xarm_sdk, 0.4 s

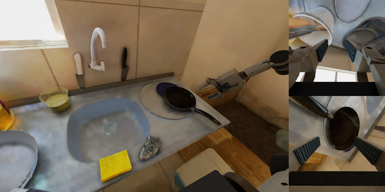R 494 -558 107, 45 37 -81, 55 60 58, 76. L 413 778 289, 49 13 -86, -41 91 -9, 41. Base. Head -24 39. Camera 159 -20 484, 69 -35 -63, -39 -92 8
right.set_servo_cartesian([493.8, -558.4, 107.3, 144.3, 4.0, 135.0])
right.set_gripper_position(850)
left.set_servo_cartesian([412.6, 777.8, 288.8, -173.9, 30.0, -152.9])
left.set_gripper_position(457)
base.move(0.0, 0.0, 0.0)
head.move(-24.0, 39.1)

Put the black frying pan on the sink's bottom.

right.set_servo_cartesian([495.3, -567.5, 104.7, 144.2, 3.7, 134.6])
right.set_gripper_position(849)
left.set_servo_cartesian([412.9, 777.7, 288.8, -173.8, 30.1, -152.9])
left.set_gripper_position(473)
base.move(0.0, 0.0, -0.1)
